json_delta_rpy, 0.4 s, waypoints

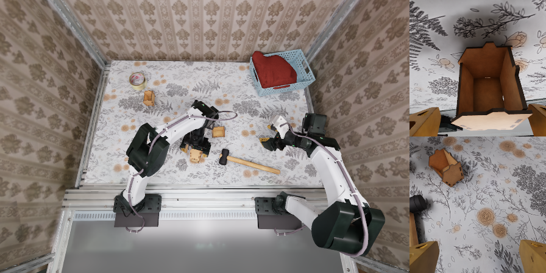R 289 -239 142, 42 62 -66, 82 -58 -2, 65. L 220 64 59, -42 11 -90, -25 -97 0, 73. Camera 23 21 850, 33 0 -94, 2 -100 1

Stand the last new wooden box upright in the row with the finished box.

{"right": {"position": {"x": 0.1, "y": -0.1, "z": 0.0}, "rotation": {"roll": 0.0, "pitch": -0.1, "yaw": 0.1}}, "left": {"position": {"x": 4.0, "y": -1.7, "z": -2.4}, "rotation": {"roll": -0.7, "pitch": -1.2, "yaw": -0.2}}}
